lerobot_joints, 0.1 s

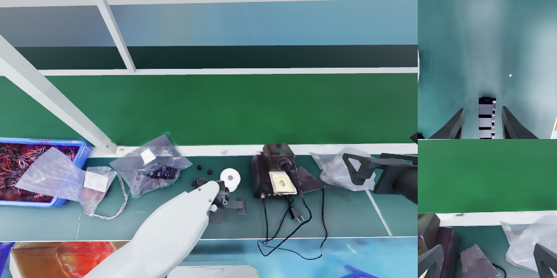R joints 29 -44 -5 126 -55 -32 -27, 470 -360 257, 83 -1 -56, -2 -100 -1, 89. L joints 9 20 -47 -96 -69 42 87, 393 18 31, 1 0 -100, -100 6 -1, 36. Camera 305 23 605, 54 0 -84, -1 -100 0
{"right_j1.pos": 28.9, "right_j2.pos": -43.5, "right_j3.pos": -4.8, "right_j4.pos": 125.8, "right_j5.pos": -55.0, "right_j6.pos": -32.5, "right_j7.pos": -26.7, "right_grip.pos": 99, "left_j1.pos": 9.1, "left_j2.pos": 19.7, "left_j3.pos": -47.0, "left_j4.pos": -96.3, "left_j5.pos": -69.3, "left_j6.pos": 42.2, "left_j7.pos": 87.1, "left_grip.pos": 40}

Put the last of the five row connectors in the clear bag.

{"right_j1.pos": 28.9, "right_j2.pos": -43.5, "right_j3.pos": -4.8, "right_j4.pos": 125.8, "right_j5.pos": -55.0, "right_j6.pos": -32.5, "right_j7.pos": -26.7, "right_grip.pos": 100, "left_j1.pos": 7.3, "left_j2.pos": 18.2, "left_j3.pos": -45.8, "left_j4.pos": -94.7, "left_j5.pos": -70.2, "left_j6.pos": 40.7, "left_j7.pos": 85.8, "left_grip.pos": 42}
